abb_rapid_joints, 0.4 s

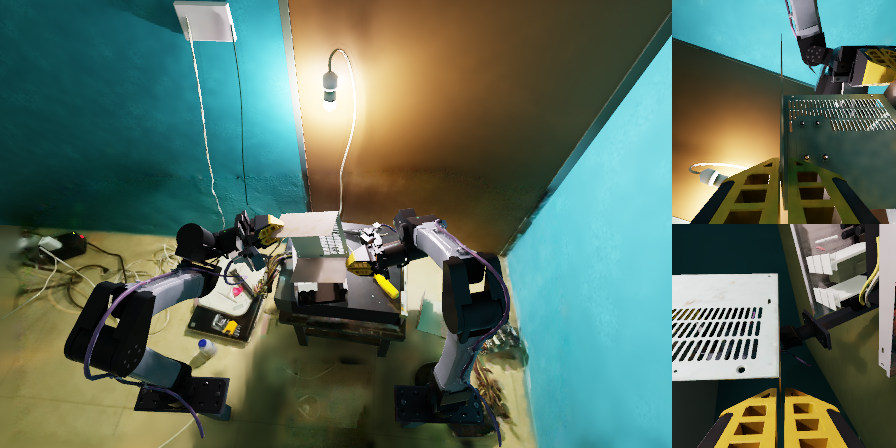R joints 12 108 73 -62 -79 13, 280 -84 168, -23 95 -18, -30 -25 -92, 1. L joints -14 88 37 70 59 53, 316 84 273, 26 -95 16, -29 -24 -93, 1. Camera -128 -43 961, 56 0 -83, 3 -100 2
T_ROB_R: MoveAbsJ [12.0,108.1,72.7,-62.1,-79.2,12.5], vmax, fine, tool0;
T_ROB_R: g_MoveTo 1.2;
T_ROB_L: MoveAbsJ [-14.4,88.2,36.5,70.4,59.1,53.4], vmax, fine, tool0;
T_ROB_L: g_MoveTo 1.3;

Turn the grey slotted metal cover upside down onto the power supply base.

T_ROB_R: MoveAbsJ [14.5,97.7,63.1,-49.0,-79.7,48.8], vmax, fine, tool0;
T_ROB_R: g_MoveTo 0.0;
T_ROB_L: MoveAbsJ [-11.3,95.8,38.1,77.6,62.5,29.1], vmax, fine, tool0;
T_ROB_L: g_MoveTo 0.0;
